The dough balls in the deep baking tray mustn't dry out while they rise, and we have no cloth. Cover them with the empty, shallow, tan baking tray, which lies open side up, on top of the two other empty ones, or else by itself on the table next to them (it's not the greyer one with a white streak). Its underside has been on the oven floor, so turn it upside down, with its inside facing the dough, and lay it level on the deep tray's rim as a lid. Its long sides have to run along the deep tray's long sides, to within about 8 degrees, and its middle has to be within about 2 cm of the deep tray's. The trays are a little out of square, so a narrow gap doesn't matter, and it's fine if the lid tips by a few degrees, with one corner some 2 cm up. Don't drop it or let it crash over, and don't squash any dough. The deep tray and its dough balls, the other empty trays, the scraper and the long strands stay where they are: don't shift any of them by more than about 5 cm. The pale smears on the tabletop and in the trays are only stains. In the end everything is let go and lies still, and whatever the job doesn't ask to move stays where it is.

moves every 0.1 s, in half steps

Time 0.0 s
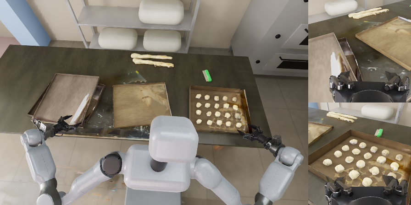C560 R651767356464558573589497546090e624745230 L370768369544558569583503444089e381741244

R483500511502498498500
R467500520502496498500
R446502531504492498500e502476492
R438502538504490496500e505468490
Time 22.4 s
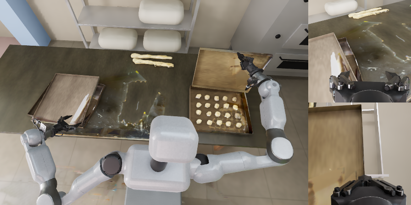C560 R636695457469506595498400506002e642692294 L370768369544558569583503444089e381741244

R512448497512500503498
R512446497512500503498
R514448499510502503498
R514450499510502503498e504512500
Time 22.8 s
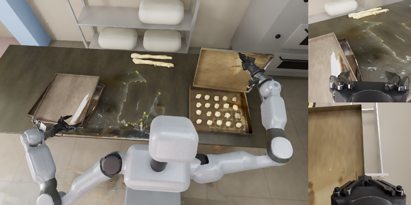C560 R638695457469506595498400506002e642693294 L370768369544558569583503444089e381741244

R508450500510500503498e504512500
R506450498510500503498
R502450498510500503498
R500448498510500503498
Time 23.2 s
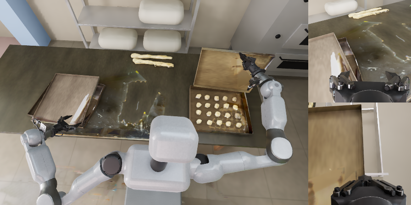C560 R639696457469506595498400506002e643694294 L370768369544558569583503444089e381741244

R500448498510500501498
R500448498510500501498
R500456498510500501498
R498472498506500502498
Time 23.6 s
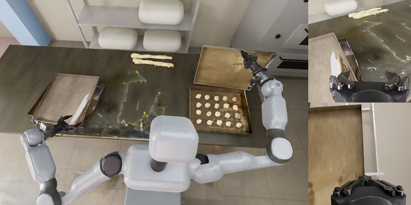C560 R639690457469502595499400502002e643694294 L370768369544558569583503444089e381741244

R498486498
hold
hold
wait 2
R496514498500504500498
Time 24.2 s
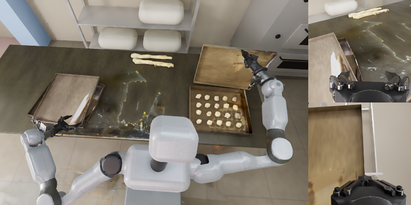C560 R639689457470501595499400501002e643695294 L370768369544558569583503444089e381741244

R496526496500508500498
R496524494
R498522494
R502520498
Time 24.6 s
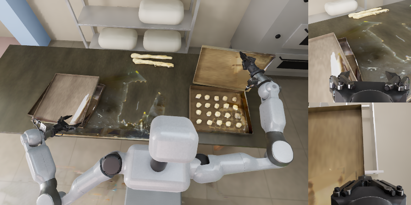C560 R638693456472501596499400501002e644697292 L370768369544558569583503444089e381741244

R504522500
R502522500
R502524500
R502522500
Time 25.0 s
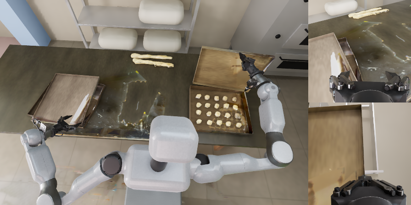C560 R638695456472501596499400501002e644698291 L370768369544558569583503444089e381741244

R502522500
R500524500
R502522500
R502516500
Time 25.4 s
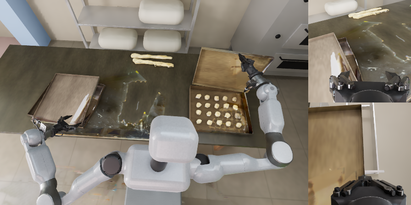C560 R638697456472501596499400501002e644699291 L370768369544558569583503444089e381741244

R502512500
R500512500
R500512500
R502512500
R502510502
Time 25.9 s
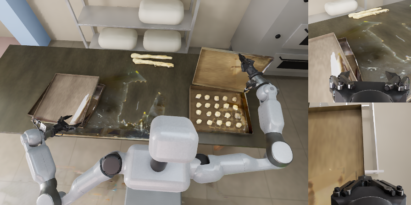C560 R638697456472500596500400500002e644699291 L370768369544558569583503444089e381741244

R500510502
R500510500
R500512500
R500514500
R500514500
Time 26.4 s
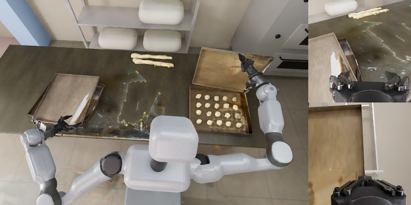C560 R638697456472500596500400500002e644700291 L370768369544558569583503444089e381741244

R500514500
R500514500
R500514500
R500512500
R500512500
R500512500
R500512500
R500510500
R500510500
R500510500
R500510500
R500508500e506530500
R500508500e510558501
R500508500e510574503
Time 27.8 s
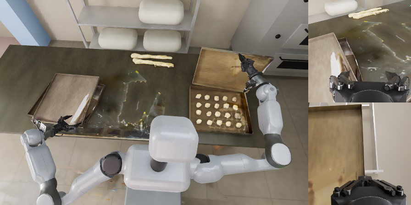C560 R638697456473500596499400500002e645706291 L370768369544558569583503444089e381741244

R502510500e506570508
R504510498e504564508
R504510498e502552506
R504510500
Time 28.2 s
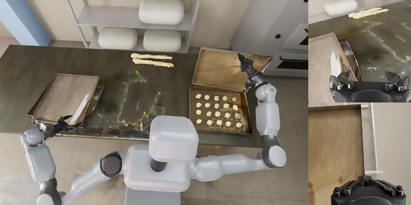C560 R637697456472499596501400499003e646715293 L370768369544558569583503444089e381741244

R508512498
R510512497
R510510497
R510510497
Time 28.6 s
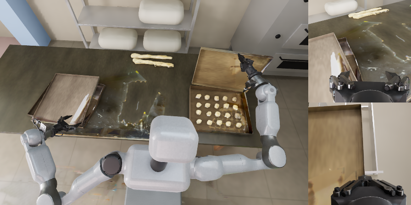C560 R637697456472500596500400500002e646716293 L370768369544558569583503444089e381741244

R510510497
R510508499
R510508499
R510508499
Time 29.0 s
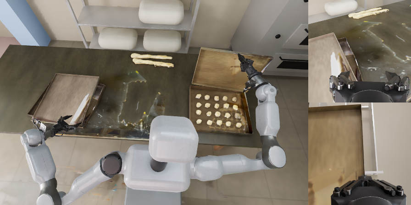C560 R637697456472500596500400500002e646716293 L370768369544558569583503444089e381741244

R510502499
R510496499
R516496499
R520496499
